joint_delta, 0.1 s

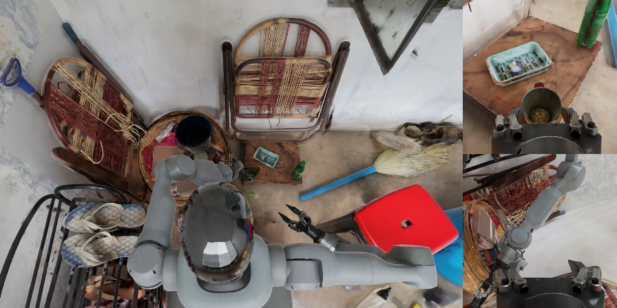R joints -55 5 -50 99 -46 19 75, 264 -240 406, 60 79 12, 18 -28 94, 77. L joints 164 90 -63 -59 -111 -4 0, 555 -122 135, 36 -52 -78, -83 -56 -2, 62. Camera -83 -30 1608, 46 1 -89, 1 -100 -1

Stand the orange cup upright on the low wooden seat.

L505502499509501500501460
